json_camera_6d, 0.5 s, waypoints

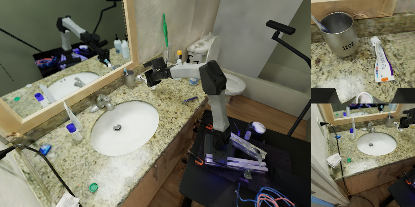R -36 -127 996, -55 2 83, 73 -48 49, 28. Camera 671, 0 -71 -70
{"arm": {"position": [-0.036, -0.127, 0.996], "rotation": [-0.410, -0.879, -0.244, 0.728, -0.476, 0.493], "gripper": 0.028}}

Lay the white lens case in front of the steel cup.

{"arm": {"position": [-0.039, -0.123, 1.005], "rotation": [-0.423, -0.874, -0.238, 0.725, -0.484, 0.490], "gripper": 0.000}}
